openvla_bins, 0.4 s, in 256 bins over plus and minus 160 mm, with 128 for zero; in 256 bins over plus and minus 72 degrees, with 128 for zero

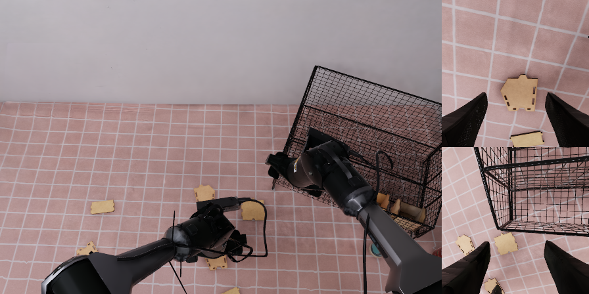R 153 68 863, -10 23 97, 91 42 0, 64. L -18 239 898, -1 47 88, 99 -13 8, 71. Camera 939, 1 -47 -88

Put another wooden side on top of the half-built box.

128 127 128 128 128 128 167 129 132 133 128 128 128 177
